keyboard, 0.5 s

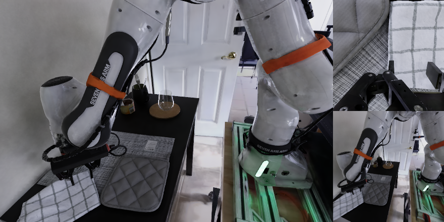R -308 483 355, -11 99 -7, -83 -14 -54, 49. Camera 536, -3 54 84, 100 5 0

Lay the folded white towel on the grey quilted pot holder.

> d7 f12 w4 q1
